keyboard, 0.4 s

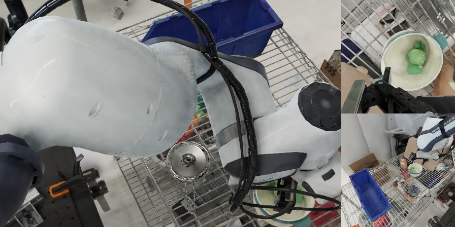R 221 783 332, 8 99 13, 20 -14 97, 89. Camera 904, 0 85 53, 100 0 0

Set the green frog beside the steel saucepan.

> d6 f6 s3 e1 j1
